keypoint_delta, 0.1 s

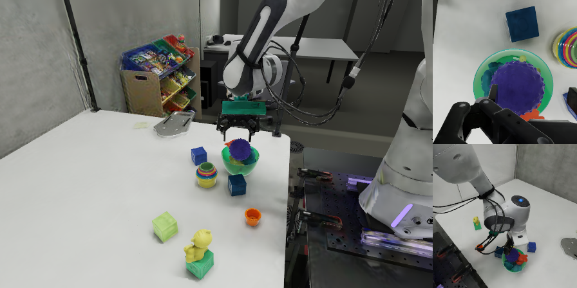R 75 477 756, -1 100 -5, -100 -1 4, 87. Camera 640, 0 54 84, 100 0 0

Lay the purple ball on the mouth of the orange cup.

R509494499507499505499501513
